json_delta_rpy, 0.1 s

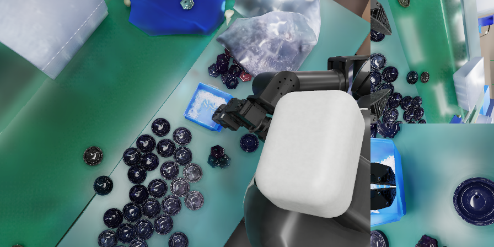R 259 -107 15, 34 2 -94, -5 100 0, 2. L 259 439 202, 74 -33 -59, -38 -92 3, 92. Camera 219 119 1098, 9 -13 -99, -81 -59 0

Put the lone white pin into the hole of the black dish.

{"right": {"position": {"x": 2.1, "y": -0.2, "z": 0.9}, "rotation": {"roll": 0.1, "pitch": -0.2, "yaw": -0.4}, "grip": 0.00}}
